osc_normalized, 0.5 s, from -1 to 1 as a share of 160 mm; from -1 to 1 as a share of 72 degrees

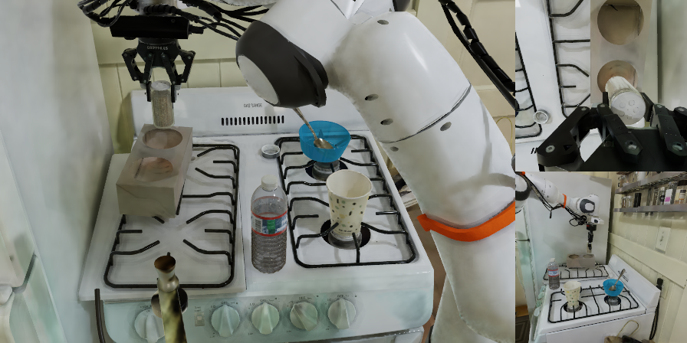R 621 338 250, -9 5 -99, 30 95 2, 44. Camera -389 393 759, 80 -20 -57, -24 -97 0

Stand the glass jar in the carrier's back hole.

[0.002, 0.002, -0.006, 0.000, -0.001, 0.002, 0.92]
